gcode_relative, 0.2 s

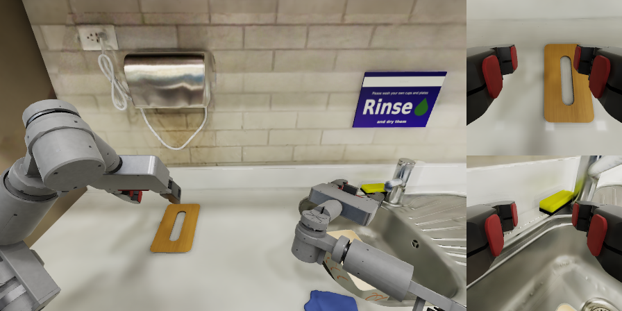R 831 -503 37, 67 -68 -30, -72 -70 -1, 106. L 711 238 112, 64 -1 -77, -6 -100 -4, 106. Base. Camera 124 -1 547, 90 -1 -44, -2 -100 -1

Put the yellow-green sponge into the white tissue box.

T1 G91 G1 X-2.7 Y-1.7 Z-1.8 A0.0 B0.3 C-0.3 S105.9
